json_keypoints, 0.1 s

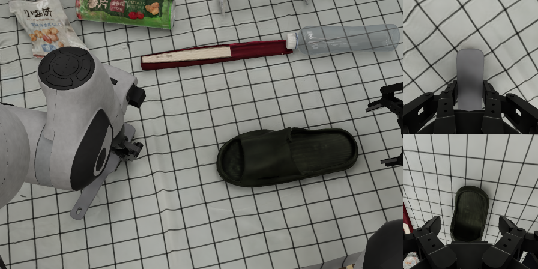R 302 -357 121, 23 36 -91, -97 5 -22, 85. L 441 93 32, 0 0 -100, -67 -75 0, 34. Camera 132 15 867, 33 -10 -94, -29 -96 0
{"right": {"points": [274.4, -399.9, 229.5, 352.4, -359.7, 132.4, 250.6, -354.7, 109.0]}, "left": {"points": [441.6, 93.7, 152.1, 423.3, 73.2, 32.2, 459.5, 113.7, 32.0]}}

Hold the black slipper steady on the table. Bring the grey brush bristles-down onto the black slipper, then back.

{"right": {"points": [276.4, -399.8, 228.2, 354.6, -358.6, 131.6, 252.6, -354.1, 107.8]}, "left": {"points": [441.0, 94.2, 154.1, 433.7, 86.7, 34.1, 447.4, 101.9, 34.1]}}
